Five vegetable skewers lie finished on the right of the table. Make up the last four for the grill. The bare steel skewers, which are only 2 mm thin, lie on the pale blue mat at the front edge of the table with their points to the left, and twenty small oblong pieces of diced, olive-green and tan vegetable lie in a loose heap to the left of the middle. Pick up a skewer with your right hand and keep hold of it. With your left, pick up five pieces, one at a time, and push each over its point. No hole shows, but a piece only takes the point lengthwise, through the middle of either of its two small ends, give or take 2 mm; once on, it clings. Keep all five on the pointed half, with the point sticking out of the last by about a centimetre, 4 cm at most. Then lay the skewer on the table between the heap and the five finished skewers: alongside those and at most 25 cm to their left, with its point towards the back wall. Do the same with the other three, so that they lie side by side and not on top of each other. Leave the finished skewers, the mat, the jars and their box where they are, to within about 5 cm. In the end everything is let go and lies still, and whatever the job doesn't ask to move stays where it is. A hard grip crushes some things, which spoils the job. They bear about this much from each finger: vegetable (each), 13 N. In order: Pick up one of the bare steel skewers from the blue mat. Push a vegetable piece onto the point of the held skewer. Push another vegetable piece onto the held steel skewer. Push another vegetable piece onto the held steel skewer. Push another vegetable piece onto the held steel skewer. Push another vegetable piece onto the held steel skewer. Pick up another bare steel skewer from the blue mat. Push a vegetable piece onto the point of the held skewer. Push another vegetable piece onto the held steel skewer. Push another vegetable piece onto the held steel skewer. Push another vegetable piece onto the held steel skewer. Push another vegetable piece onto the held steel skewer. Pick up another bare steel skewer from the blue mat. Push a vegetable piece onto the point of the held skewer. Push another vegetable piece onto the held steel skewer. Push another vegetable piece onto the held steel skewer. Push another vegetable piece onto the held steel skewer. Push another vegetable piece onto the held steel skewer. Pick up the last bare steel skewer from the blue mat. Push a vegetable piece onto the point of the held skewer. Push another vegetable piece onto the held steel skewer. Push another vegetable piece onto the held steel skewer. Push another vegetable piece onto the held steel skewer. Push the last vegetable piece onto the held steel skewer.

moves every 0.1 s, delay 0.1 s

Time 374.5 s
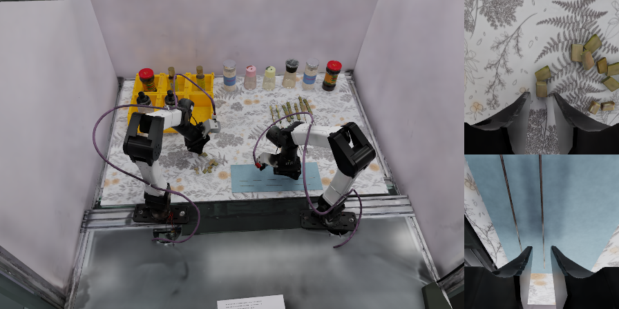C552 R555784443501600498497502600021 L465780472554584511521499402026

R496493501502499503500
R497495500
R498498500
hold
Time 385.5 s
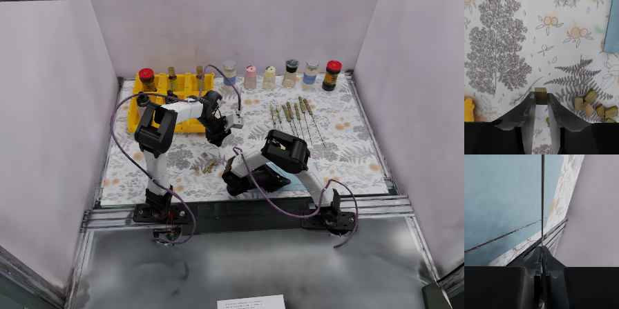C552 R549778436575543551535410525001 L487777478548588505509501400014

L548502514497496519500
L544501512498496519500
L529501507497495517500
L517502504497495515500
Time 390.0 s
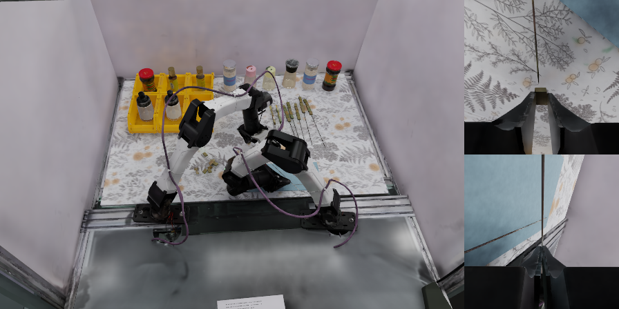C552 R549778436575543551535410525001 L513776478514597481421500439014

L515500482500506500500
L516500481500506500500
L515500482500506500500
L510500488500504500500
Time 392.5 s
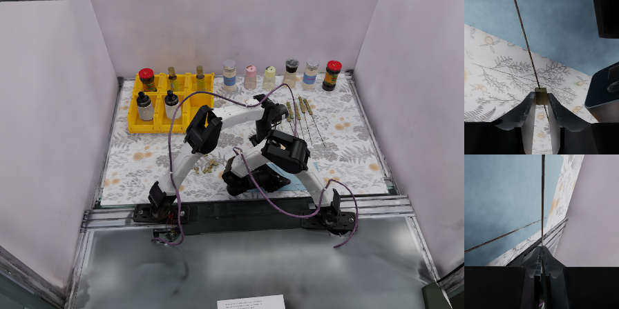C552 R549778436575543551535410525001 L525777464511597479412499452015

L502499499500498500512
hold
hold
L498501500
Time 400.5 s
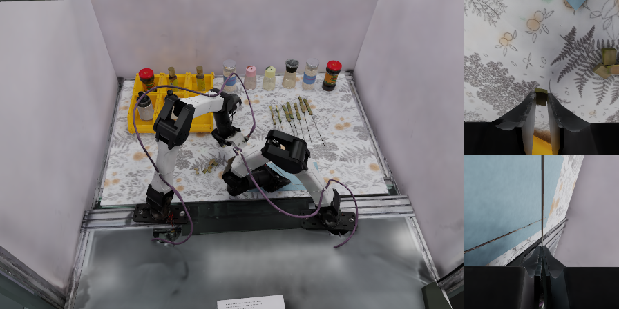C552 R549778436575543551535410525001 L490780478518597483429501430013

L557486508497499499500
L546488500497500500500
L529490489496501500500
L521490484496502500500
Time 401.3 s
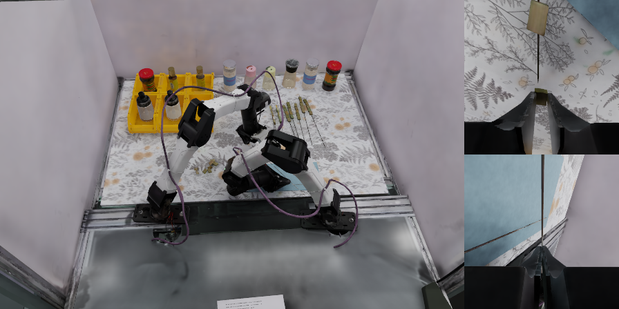C552 R549778436575543551535410525001 L512778479515597481426498433013

L505493499
L505493500
L505494500
L504496499
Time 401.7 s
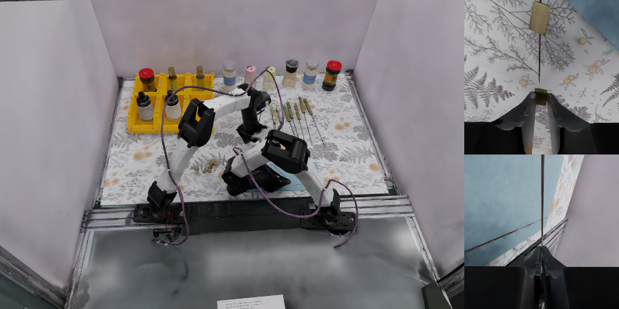C552 R549778436575543551535410525001 L512777479516597481426499433013

L502499498
hold
hold
hold
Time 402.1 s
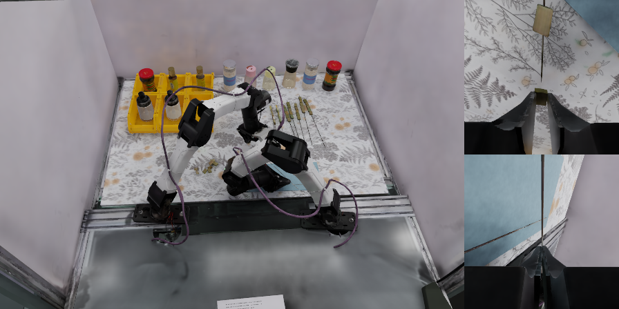C552 R549778436575543551535410525001 L513776479517596480426499432013

hold
L502500498500501500500
L504500495500502500500
L507500492500503500500
L509500489500504500500
L512500486500505500500
L513500484500506500500
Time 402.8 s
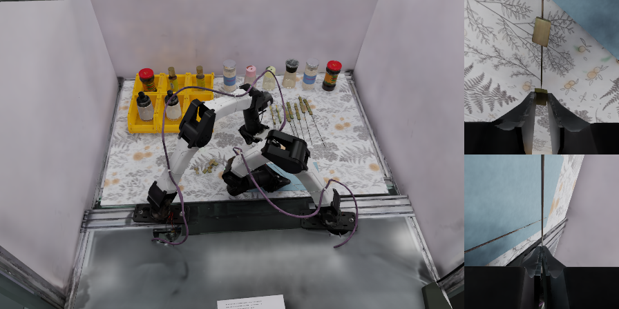C552 R549778436575543551535410525001 L515776477517596480425499434013

L513500484500506500500
L513500483500506500500
L509500488500505500500
L506500492500503500500
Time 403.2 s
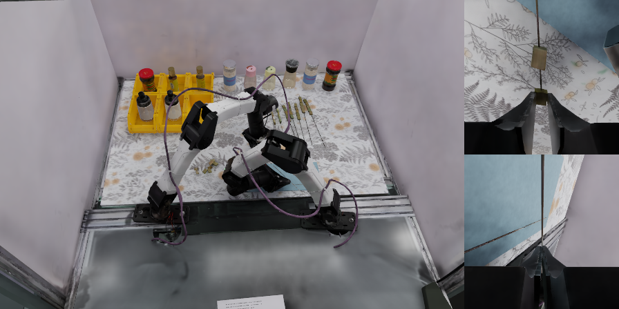C552 R549778436575543551535410525001 L518776473516596479422499438013

L503500496
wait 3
L504500496500502500500
L507500492500503500500
L511500487500505500500
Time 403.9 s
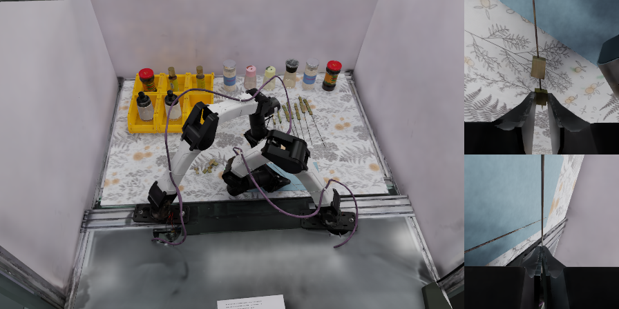C552 R549778436575543551535410525001 L519777471515596478420499439013

L513500485501506499500
L513499484501505499500
L512499485501504499500
L511500488
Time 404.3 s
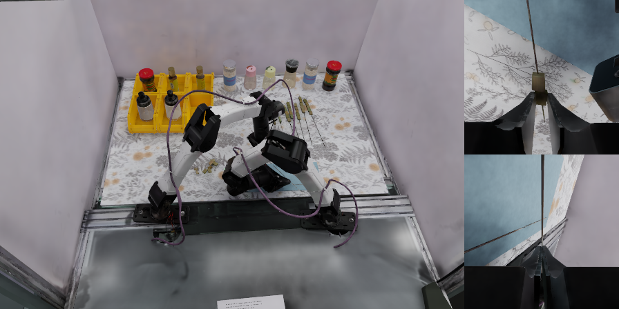C552 R549778436575543551535410525001 L523777467514596477418499443013

L510499490
L507499494501500499508
L505499497501499499508
L504499500501499499507
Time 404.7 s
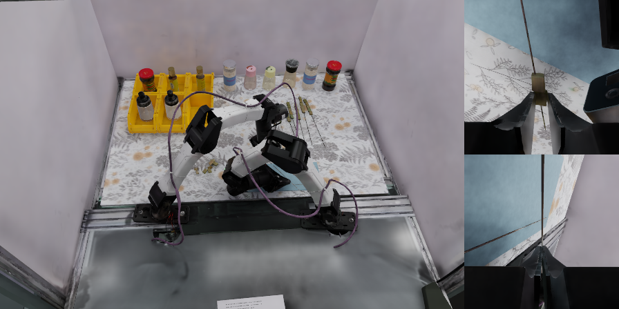C552 R549778436575543551535410525001 L525777463513596477416498445017

L502499502
L502499502
L502499503
L500499505
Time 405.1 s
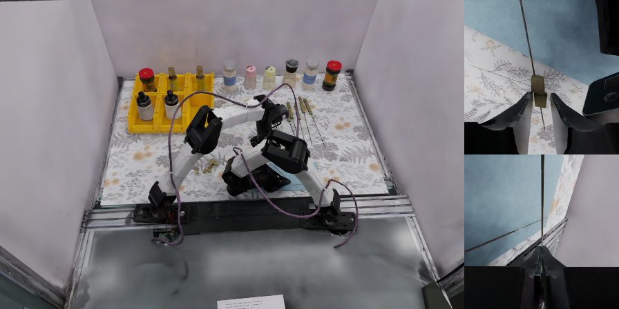C552 R549778436575543551535410525001 L525777463513596477417498445020

L498499506500498499500
L493499511500497499500
L490499515500495499500
L481492527501492499500
L473484537501490500500
L462480536501478500500
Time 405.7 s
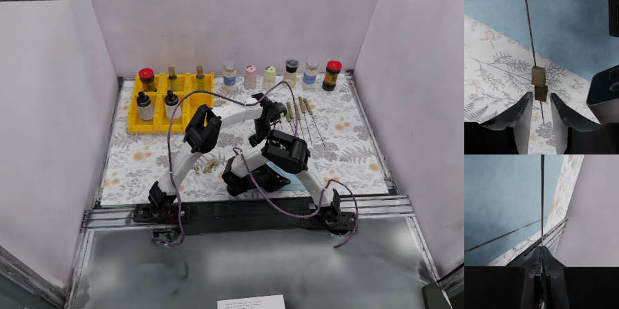C552 R549778436575543551535410525001 L523777466514596477419498442021

L456476532501467500500
L451485511500452500500
L452487496501440500500
L456491489503432499500
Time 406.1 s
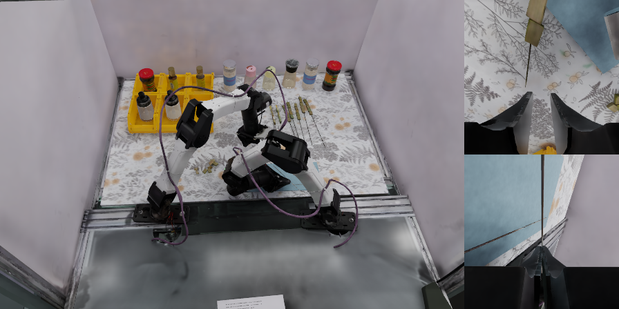C552 R549778436575543551535410525001 L512775474517596479436495423021

L462493492506427498500
L461499497507423498500
L457502499507421499500
L456502500507420499500
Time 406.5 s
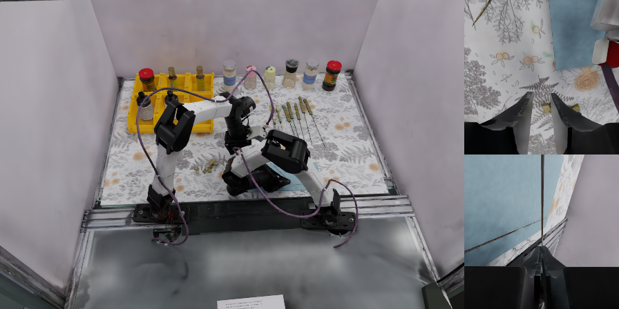C552 R549778436575543551535410525001 L496775464523597493502493400021

L455502500508420499500
L454502498508420499500
L451503496507420500500
L449504495507420500500
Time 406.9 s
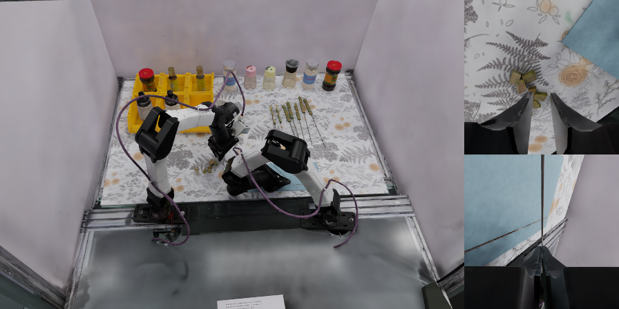C552 R549778436575543551535410525001 L482776459518598511567495426021

L447505493507420501500
L449507492507424502500
L451507491506429502500
L461511494505445503500
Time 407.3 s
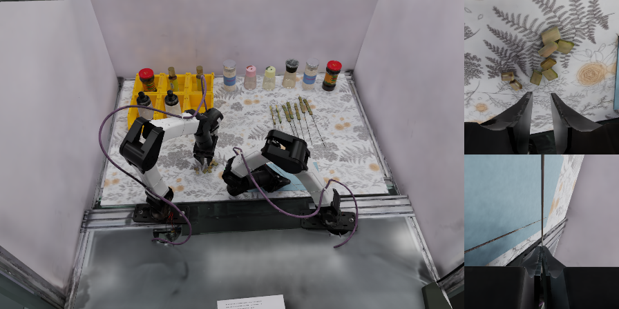C552 R549778436575543551535410525001 L470778454507598520598497480021

L467516495504459504500
L478514499504475504500
L483510502504485504500
L488503507505491503500
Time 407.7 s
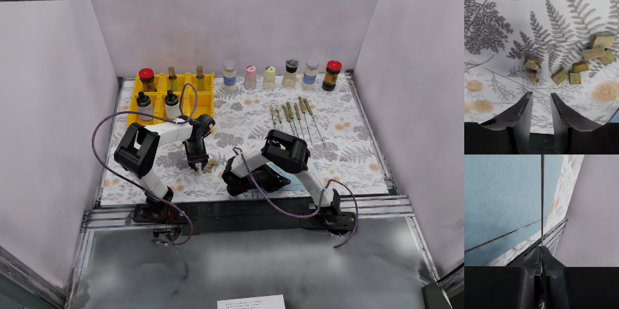C552 R549778436575543551535410525001 L462781450497598520597498524021

L489501509506494503500
L489501508505495504500
L489501507505496504500
L490501506505497504500
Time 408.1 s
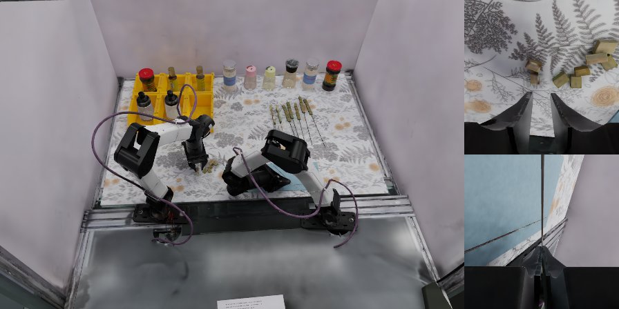C552 R549778436575543551535410525001 L461782451495598521595498530021

L492501504503498503500
L496500502
L498500501
hold
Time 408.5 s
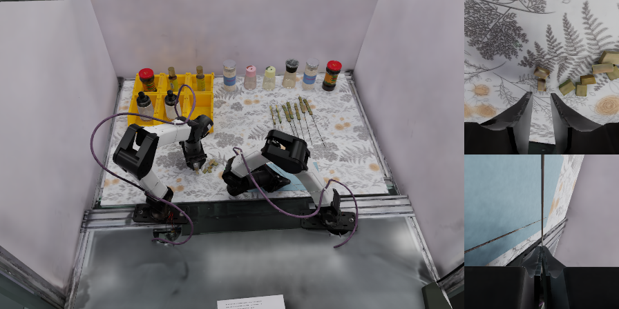C552 R549778436575543551535410525001 L459782452492597525595500532021

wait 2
L502503500
L502506502500501499500
L503508503501501499500
L503510503
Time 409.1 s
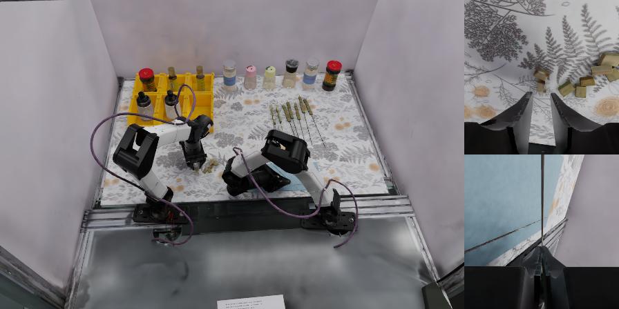C552 R549778436575543551535410525001 L459782452492596525595499532021

L502511502
L502512501
L501512500
L500511498
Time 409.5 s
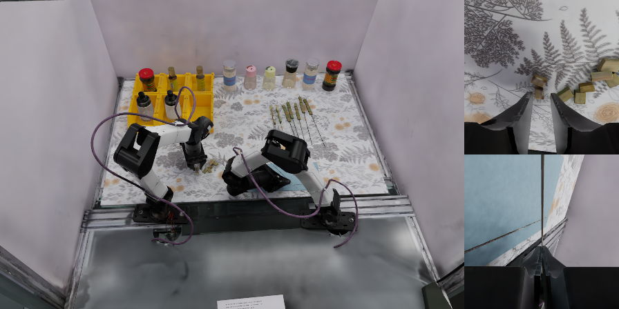C552 R549778436575543551535410525001 L460784453493596527595498532021

L499509496498501501500
L499507496
L499505497
L500504498
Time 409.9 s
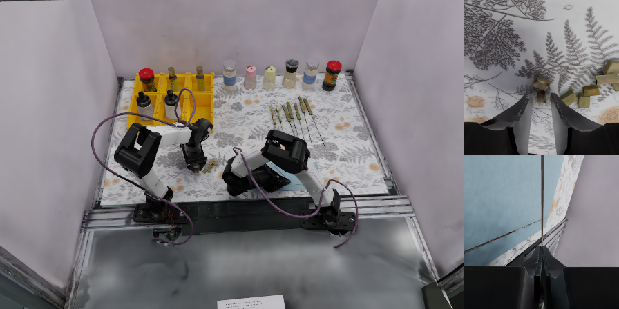C552 R549778436575543551535410525001 L459786452492596526595499532021

L500504498
L500504497
L500504497
L500504497
L500502498
hold
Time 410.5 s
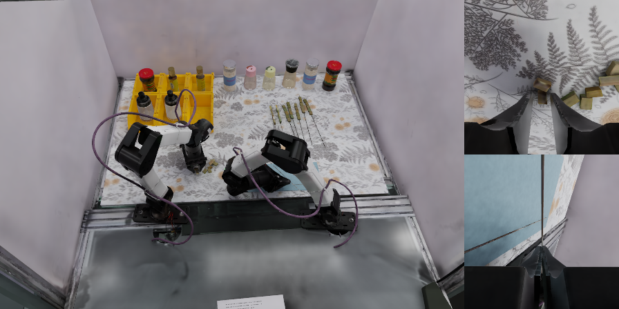C552 R549778436575543551535410525001 L459787452492596525595500532021

hold
hold
L501500500499500499495
L501500500499500499495
L501500500499500499494
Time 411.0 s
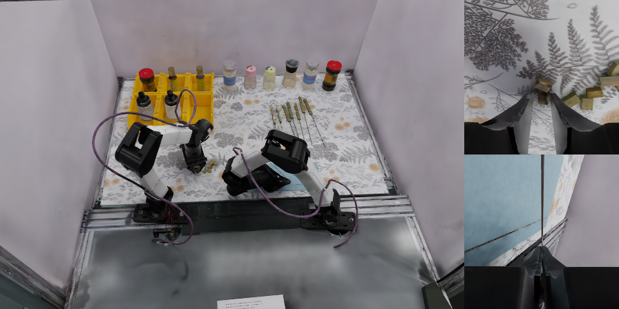C552 R549778436575543551535410525001 L459787452492596525595500532020

L501500500500500499494
L501499500500500499495
L501499500500500499495
hold
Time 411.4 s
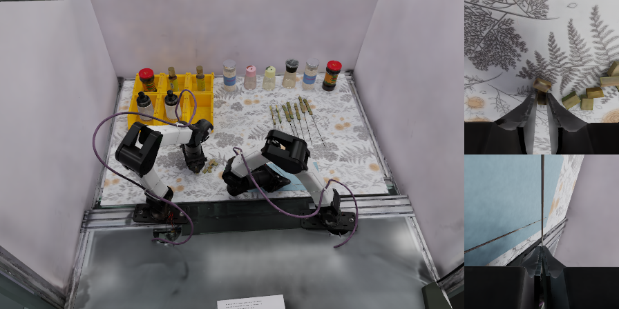C552 R549778436575543551535410525001 L459787452492597525595500532011

hold
hold
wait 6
L503486502500504500500
L506472504500508500500
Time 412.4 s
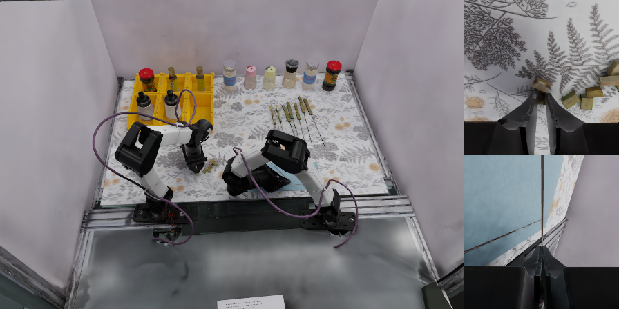C552 R549778436575543551535410525001 L459787452492597524595499532010

L522471514500530500500
L538474525501550500500
L549485528500568501500
L554494527498578503500
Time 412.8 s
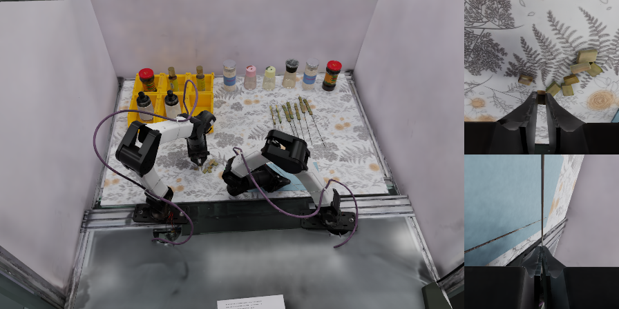C552 R549778436575543551535410525001 L465780457500596526600498508010

L557495529499582502500
L559493531501584500500
L558492529502586499500
L557493525501587499500
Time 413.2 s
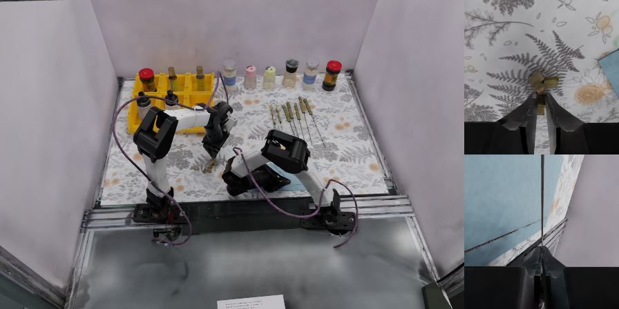C552 R549778436575543551535410525001 L480779466514597519579500439010

L554494521500587500500
L552495519499587501500
L548496515498586502500
L545497512498585502500
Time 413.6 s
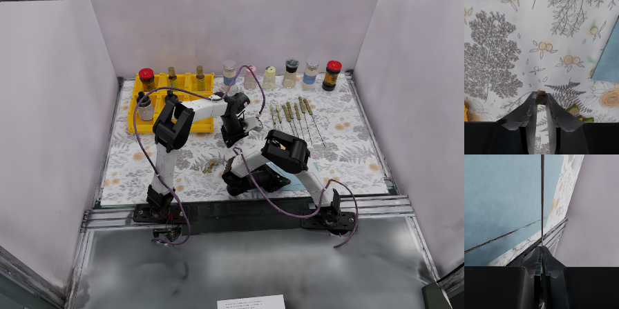C552 R549778436575543551535410525001 L496777477524597505512502401010

L539498504497576503500
L533499497496568503500
L525500484495550503500
L520501475494535502500
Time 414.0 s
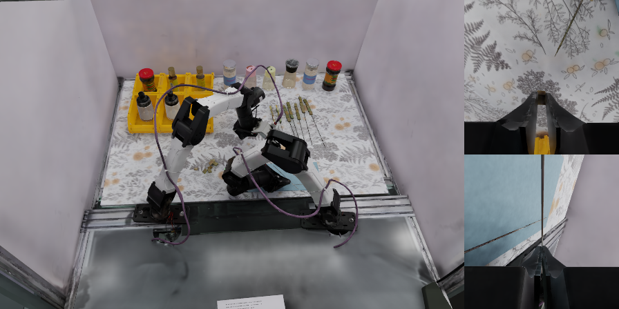C552 R549778436575543551535410525001 L509776485521598492447504415010

L512501474494521502500
L508500479495512501500
L507500487496507501500
L505501490496504500500
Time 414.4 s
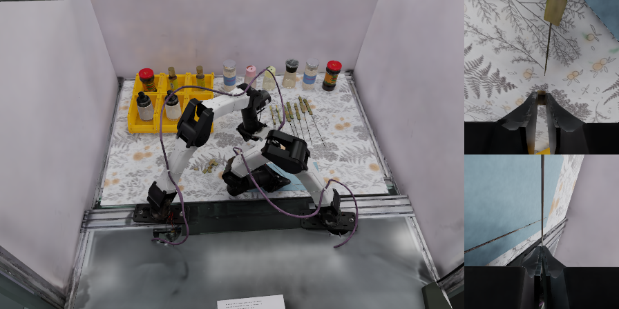C552 R549778436575543551535410525001 L512776481517598486430502429010

L505501490496503500500
L505502491496502500500
L504502492497501500500
L503502494
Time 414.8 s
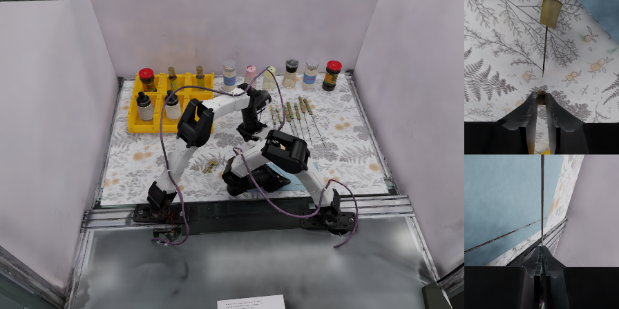C552 R549778436575543551535410525001 L512776480517597484428501430010

L502501495
L501500497
hold
hold
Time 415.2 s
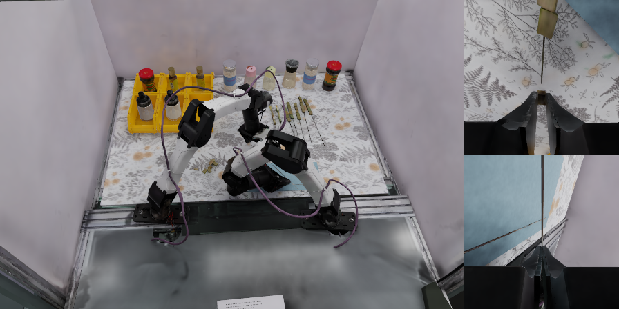C552 R549778436575543551535410525001 L513776479516597483428500431010

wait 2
L502500499500501501500
L504500496
L506500493500502501500
L508500490500503500500
L510500488500504500500
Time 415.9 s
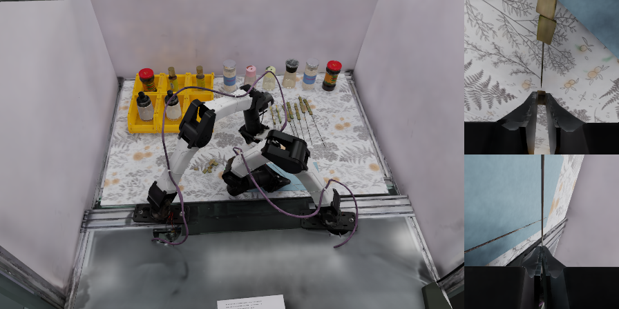C552 R549778436575543551535410525001 L514777478516597482427499432010

L511500486500505500500
L512500485500505500500
L512500484500505500500
L509500489500504500500
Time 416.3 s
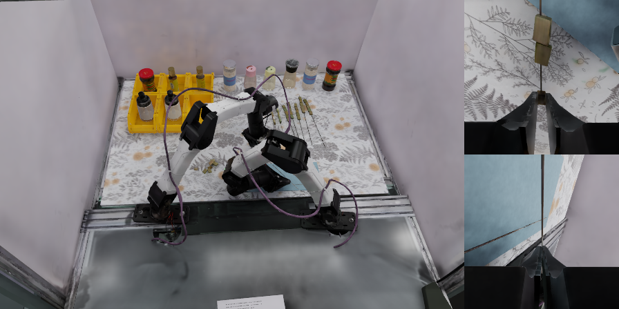C552 R549778436575543551535410525001 L517777474515597481424499435010

L506500493
L503499496
hold
hold
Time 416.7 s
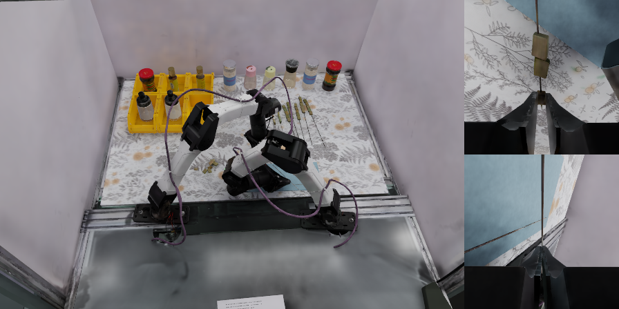C552 R549778435575543551535410525001 L519777471514597481422499438010

hold
L504499495500501500500
L507500491500503500500
L511500487501504500500
L513500485501505500500
L514500485501504500500
L514500485
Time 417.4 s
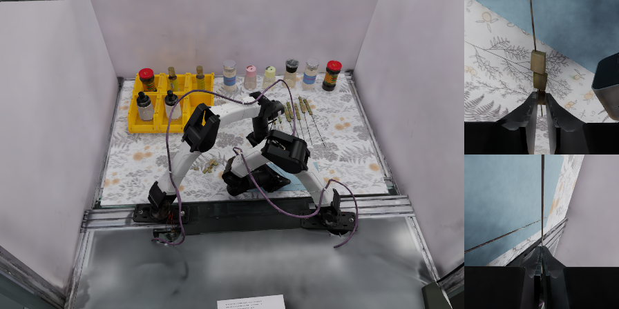C552 R549778435575543551535410525001 L521777468513597480420499440010

L512500487
L511499488
L509499492500499499513
L507499495500499499513
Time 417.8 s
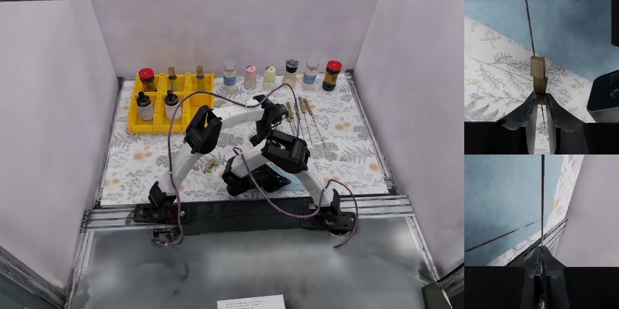C552 R549778435575543551535410525001 L525777464512597481418499443011

L505499497500499499511
L502500500
L501500502
L500500502
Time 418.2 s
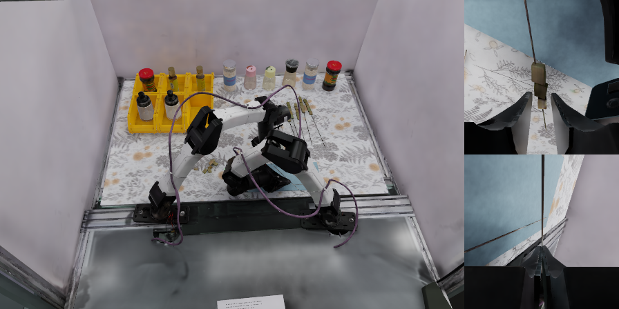C552 R549778435575543551535410525001 L526777463512597480417499444022

L501500502
L499500504500498500500
L498500506500498499500
L494500511500496499500
